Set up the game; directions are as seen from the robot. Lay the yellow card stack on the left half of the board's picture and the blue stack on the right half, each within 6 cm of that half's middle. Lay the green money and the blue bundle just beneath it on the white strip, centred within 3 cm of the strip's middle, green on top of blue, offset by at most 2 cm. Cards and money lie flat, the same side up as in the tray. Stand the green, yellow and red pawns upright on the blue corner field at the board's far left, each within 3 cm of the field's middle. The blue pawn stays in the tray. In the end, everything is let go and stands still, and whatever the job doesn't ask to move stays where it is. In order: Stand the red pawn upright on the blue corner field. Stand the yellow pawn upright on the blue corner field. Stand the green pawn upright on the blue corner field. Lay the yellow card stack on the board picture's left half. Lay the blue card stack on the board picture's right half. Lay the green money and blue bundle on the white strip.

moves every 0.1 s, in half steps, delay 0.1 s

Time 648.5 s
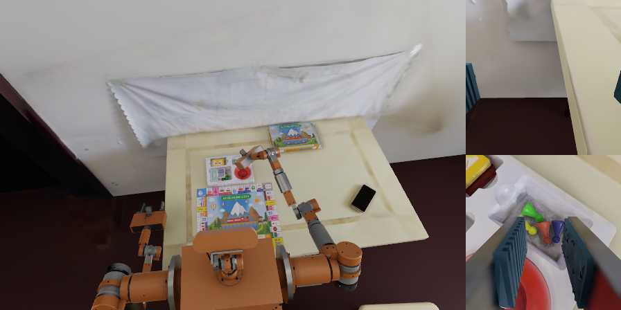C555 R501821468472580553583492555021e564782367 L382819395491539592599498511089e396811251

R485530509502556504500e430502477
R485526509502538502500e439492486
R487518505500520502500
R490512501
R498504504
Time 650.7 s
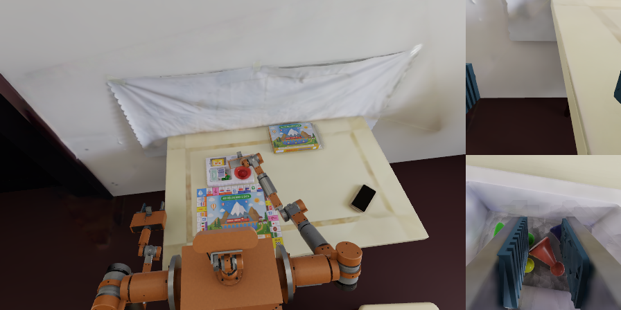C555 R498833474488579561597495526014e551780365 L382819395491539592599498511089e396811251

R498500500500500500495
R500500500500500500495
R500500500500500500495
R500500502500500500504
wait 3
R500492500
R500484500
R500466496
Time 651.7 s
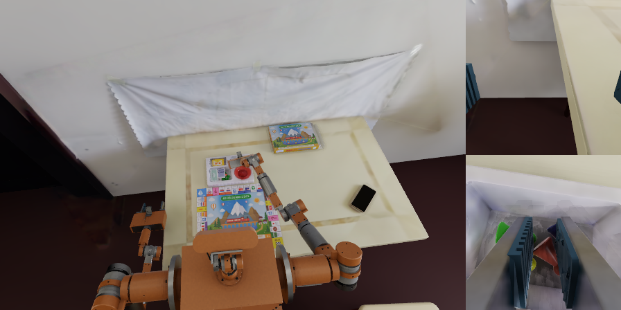C555 R498832474488579560597495526014e552781364 L382819395491539592599498511089e396811251

R501450492
R497450468
R496458441
R489476410
R485494386e494564423
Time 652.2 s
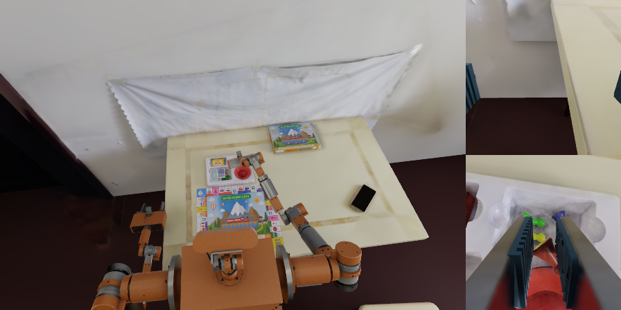C555 R497820462488579560597495525014e552787358 L382819395491539592599498511089e396811251

R480500373e489566410
R479504367
R481506367
R481506367
R484512376
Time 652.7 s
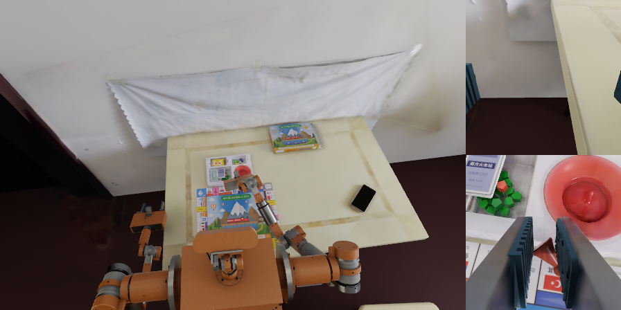C555 R493821423488579561597495525014e551802333 L382819395491539592599498511089e396811251

R485516384
R494534399
R498548417
R502550440
R504546460e515516447
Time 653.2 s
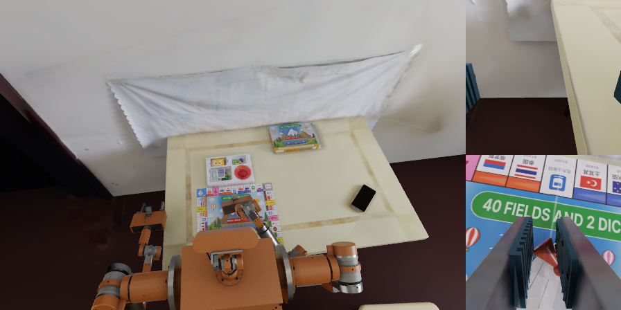C555 R491830402488579560596495526014e553809317 L382819395491539592599498511089e396811251

R502530480e507508467
R501516492
R500506498500498500514
R500504500500498500511
R502502500500500500505
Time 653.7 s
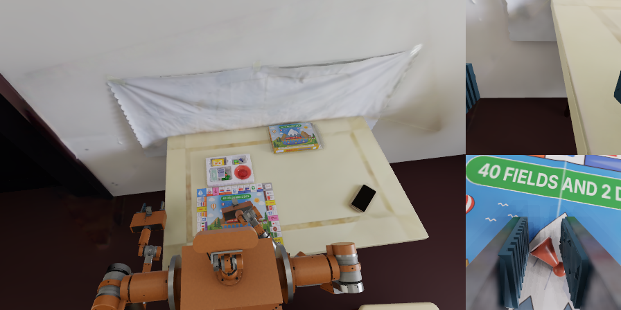C555 R492833400488579560596495526025e555811311 L382819395491539592599498511089e396811251

hold
hold
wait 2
R500492500
R500484500
R504476496504486504500
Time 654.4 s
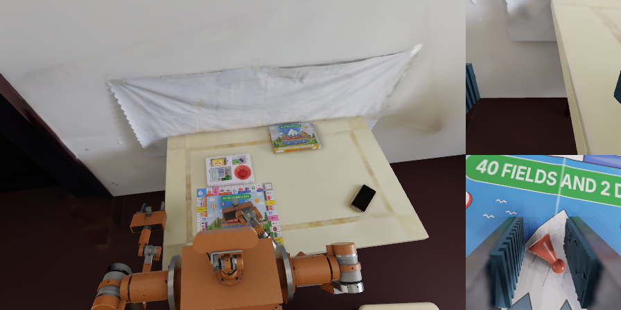C555 R492831399485579560596496529025e563812311 L382819395491539592599498511089e396811251

R507470495509472509500
R519480490517454514500
R526492482520436518500
R538504484520438518500
R537508488519442516500
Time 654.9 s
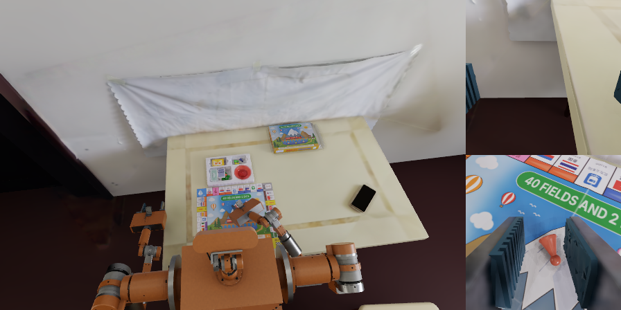C555 R494826396447564556573502568025e585813312 L382819395491539592599498511089e396811251

R523512492513460509500
R518522504508478503500e563484510
R502518502504488502500
R500514504
R498506500
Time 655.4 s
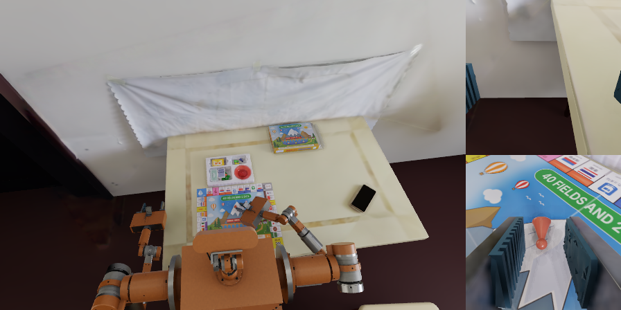C555 R497829395433557547557499582025e607810315 L382819395491539592599498511089e396811251

hold
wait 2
R498504502
R496508502
R492512503
R487516505
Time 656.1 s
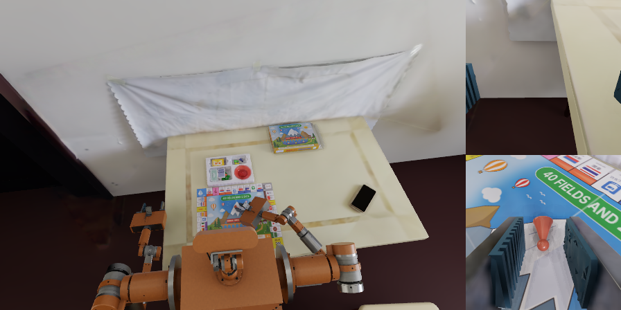C555 R495831395432557547557500582025e606810315 L382819395491539592599498511089e396811251

R490514503
R494510501
R498506502500500500481
R498502500500500500481
R500500500500500500490
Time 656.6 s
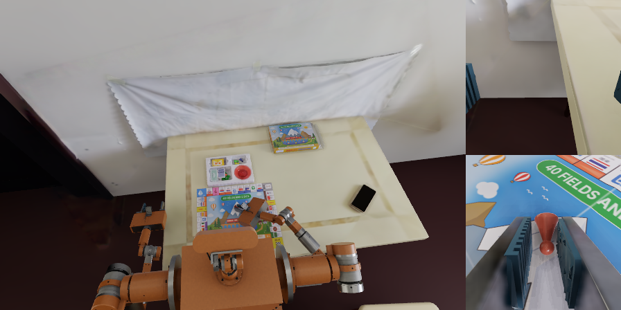C555 R494834396432557547557500582008e605810315 L382819395491539592599498511089e396811251

hold
hold
hold
R500490500
R498480500
R485468507513488489500
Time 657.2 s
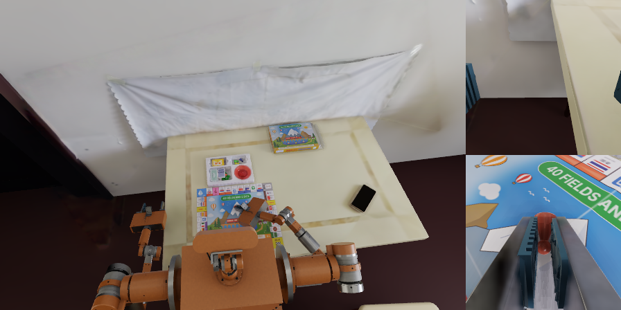C555 R493831396433558546555497584008e603809321 L382819395491539592599498511089e396811251

R475460512526476478500
R458466522544460464500
R443474527555448453500
R439476530559446452500
R437476530561446450500
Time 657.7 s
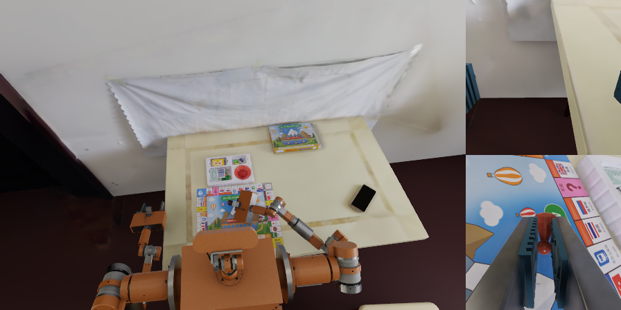C555 R482824401436562546513450586008e598803339 L382819395491539592599498511089e396811251

R435474532563444448500
R431474531563440448500
R437482530561440448500e438450574
R439490526557442449500e435460552
R440502522551440449500
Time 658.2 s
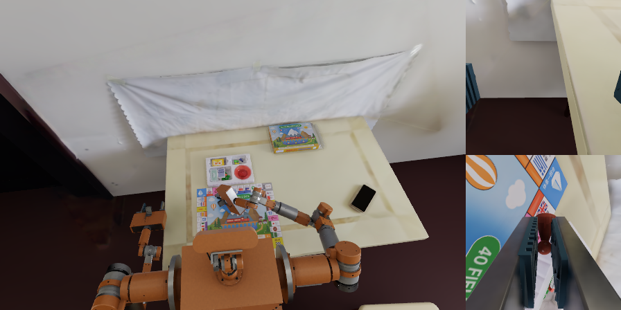C555 R463821408442566548437427524008e582787364 L382819395491539592599498511089e396811251

R442508522552438447500
R441506526554436445500e431446543
R441508524554436445500e424472515
R442512522552438447500
R440510518549440449500
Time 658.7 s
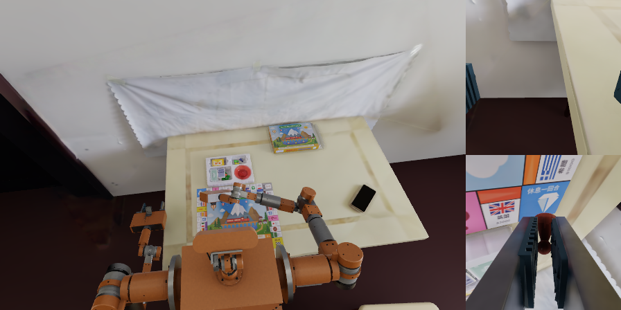C555 R449824414448570549416469455008e567777373 L382819395491539592599498511089e396811251

R452520517536454461500e436506480
R458528516525468472500e446514475
R473534511514486485500
R483536508
R491524505e487530471
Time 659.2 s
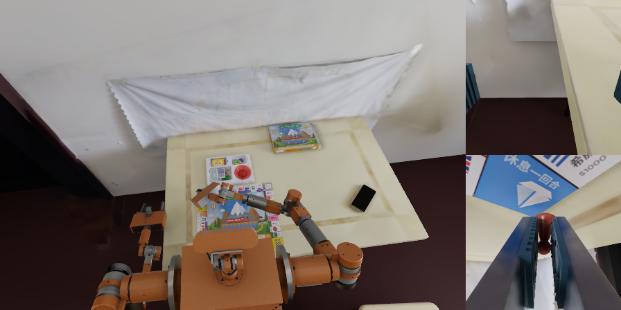C555 R440832419451570552427500431008e554778368 L382819395491539592599498511089e396811251

R498514504e491534465
R498508498498500500510
R500502498498498500510
R500500502500500500505e498516482
Re496518481
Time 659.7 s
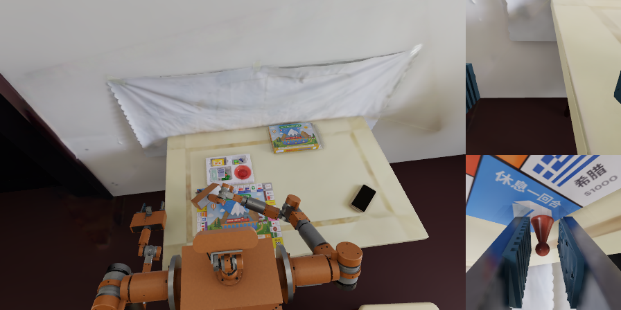C555 R440833420451570552428501431017e553782365 L382819395491539592599498511089e396811251

hold
hold
hold
hold
hold
hold
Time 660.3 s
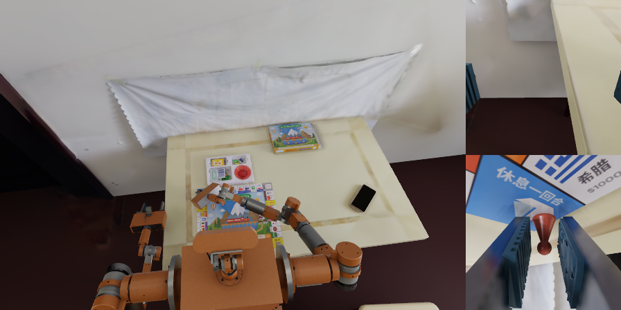C555 R439833419451571551428500431017e552783363 L382819395491539592599498511089e396811251

hold
R505494494
R509488491
R513466487e510518485
R518446486500502502500e511518487
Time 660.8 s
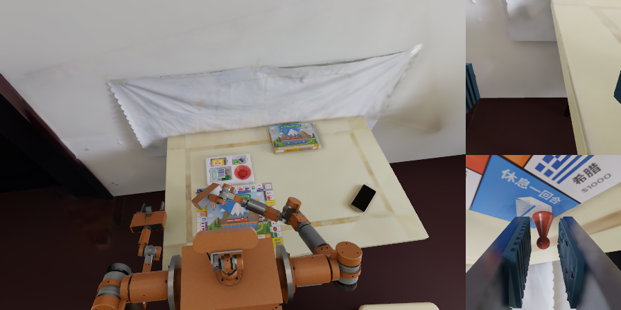C555 R441829418452571551428501431017e553784362 L382819395491539592599498511089e396811251

R524444498489518513500
R529448513482530520500
R539464532471550529500
R548478543462566536500
R552484545460570540500
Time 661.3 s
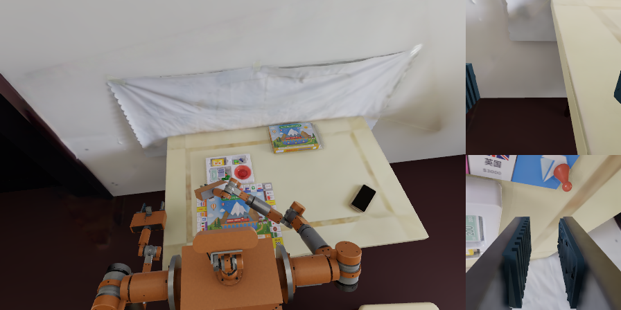C555 R451818423456572553411471465017e554788359 L382819395491539592599498511089e396811251

R550484547460570542500
R551482549457572544500
R553480550457574544500
R551484549460574542500
R550486547460572542500
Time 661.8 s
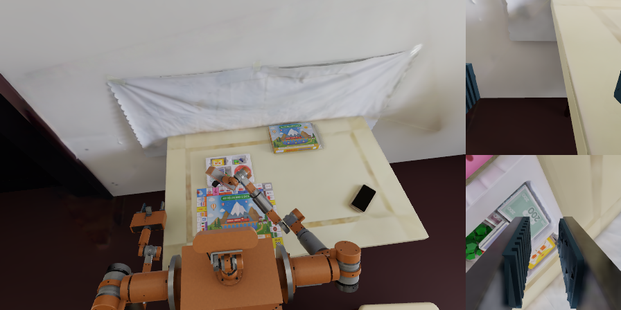C555 R467813438463577552440438550017e549789354 L382819395491539592599498511089e396811251

R548492545464572543513
R544500543468574541513
R542506540470576541505
R542510540472576541500
R542512540472578543500
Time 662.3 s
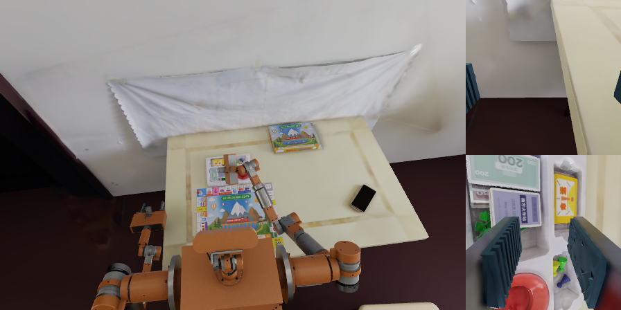C555 R480814450470579553519451585030e543787353 L382819395491539592599498511089e396811251

R544512541472580543500
R544510541472578543500
R544510541472576541500
R542510540472576541500
R540510540472576541500
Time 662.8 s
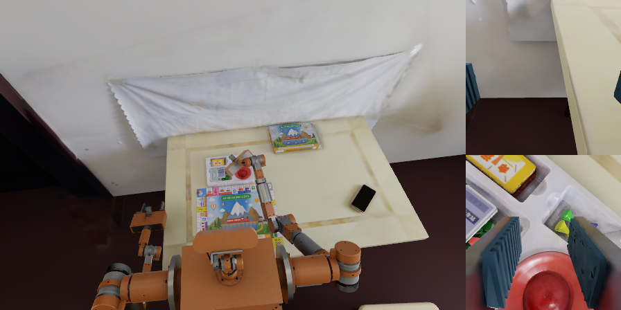C555 R493818461477583550586494550030e538782355 L382819395491539592599498511089e396811251

R533522535477560532500
R523530530484544522500
R508536523491524513500
R498544516497508506500
R497532510
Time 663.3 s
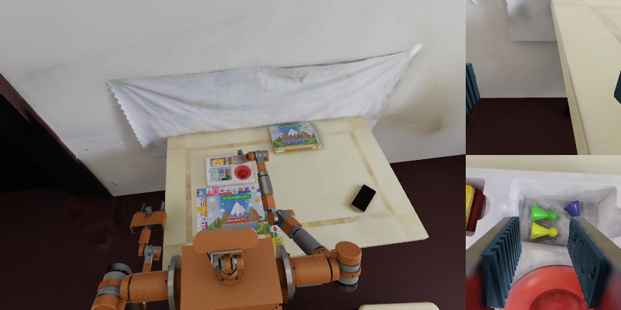C555 R496825468478585549596511524030e538778359 L382819395491539592599498511089e396811251

R498516504
R500508502
R500502500
hold
hold
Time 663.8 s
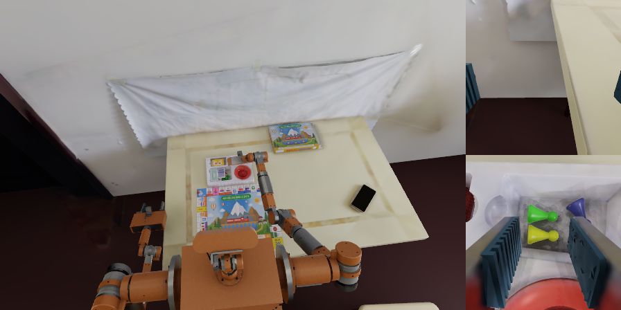C555 R496828468478585548597512523030e539777360 L382819395491539592599498511089e396811251

hold
R500502502
R500506502
R496514504
R495520508
R495522508498500498500
R495520508
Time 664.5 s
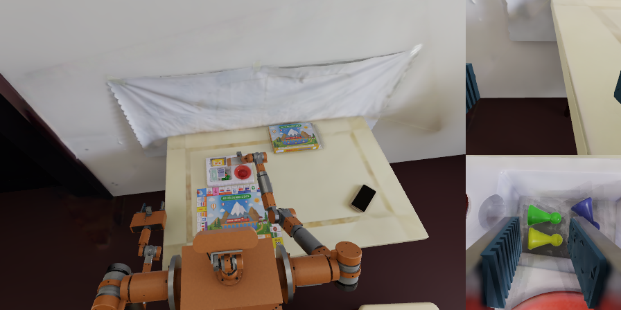C555 R495832470478585548597512523030e539777361 L382819395491539592599498511089e396811251

R497514506
R500510504
R500504502
hold
hold
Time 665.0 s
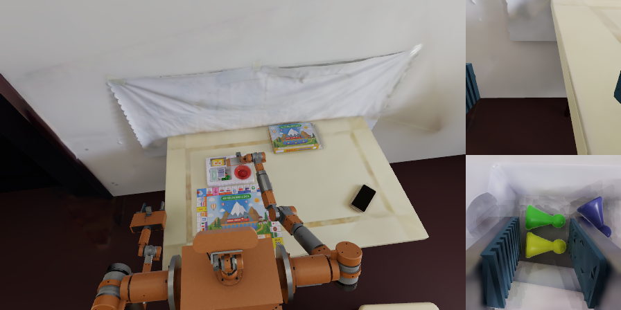C555 R494834470479585548597511523030e540775362 L382819395491539592599498511089e396811251

hold
R500502502500498500488
R500502502500498500488
R500500500500500500494
R500500500500500500494
R500500500500500500494
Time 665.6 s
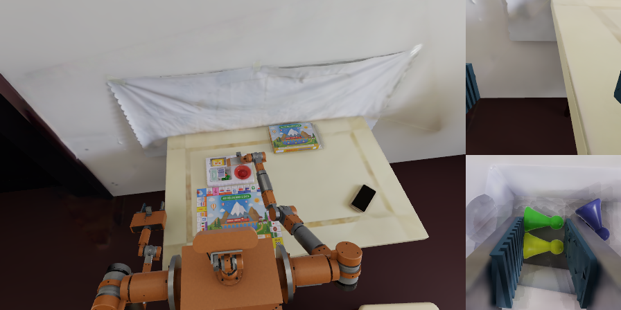C555 R494834471478585548597511524025e540775363 L382819395491539592599498511089e396811251

R498500500500500500504
R500492500
R500484500
R500466498
R501452494
R499452470
R500456444
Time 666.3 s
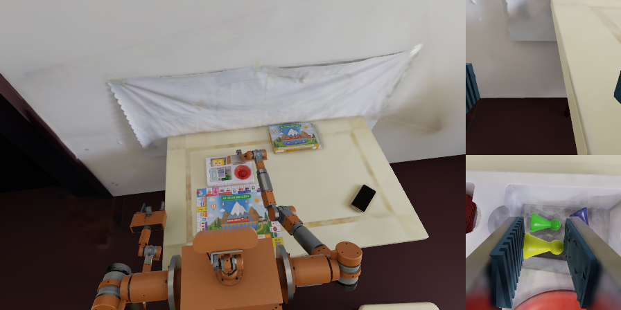C555 R495824468478585548597512523025e538777358 L382819395491539592599498511089e396811251

R497474411
R496496383
R492500375
R493504371
R493506373
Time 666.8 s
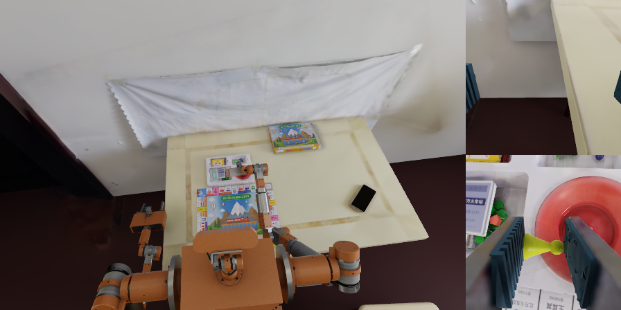C555 R494821435479585548597511523025e533792333 L382819395491539592599498511089e396811251

R494506375e508548404
R496514379498498502500e521546410
R499518385
R502532402
R504550416
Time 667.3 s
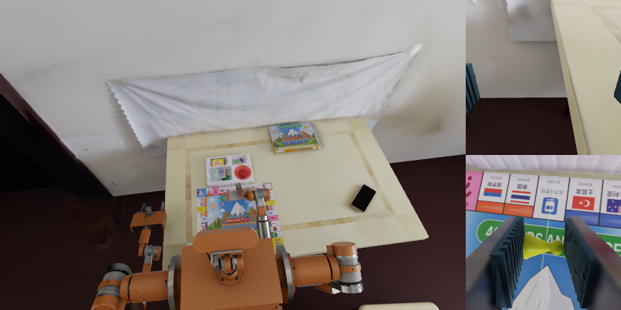C555 R493824408477585548596512524025e534801312 L382819395491539592599498511089e396811251

R504548442e538526445
R504544462e539522468
R506530482
R503516494
R500506500500500500514
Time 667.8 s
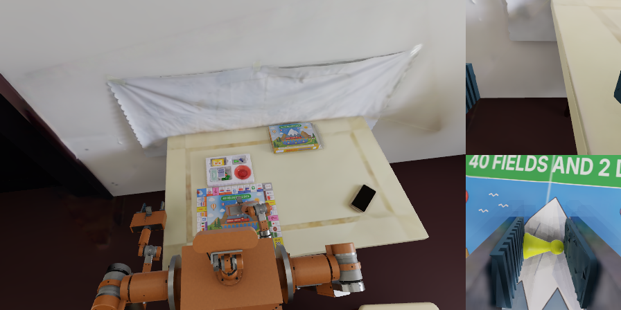C555 R494834399478585547596512524027e540806300 L382819395491539592599498511089e396811251

R500502500500500500511
R500500498500500500505
hold
Re508504505
Re507504507
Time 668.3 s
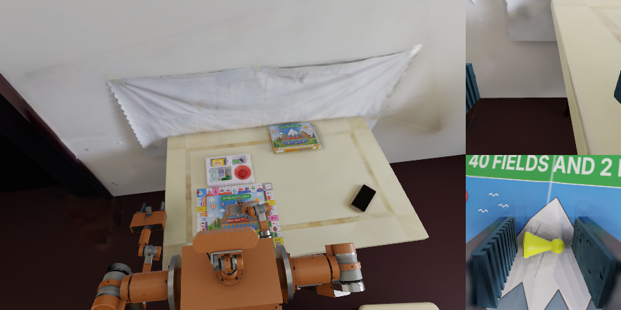C555 R494834399478585547596512524036e540806300 L382819395491539592599498511089e396811251

hold
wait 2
R500492500
R500482500500498500500
R500474502506482503500
R502472502509466507500
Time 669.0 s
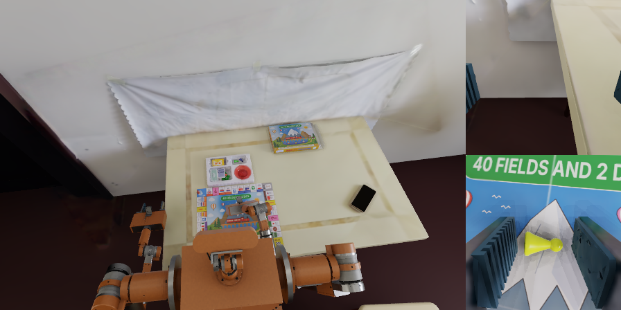C555 R493830398473584547594513531036e545807303 L382819395491539592599498511089e396811251

R510482501513446511488
R514492501519428516488
R518498502519426516494
R522500504519426514500
R518500502519424516500
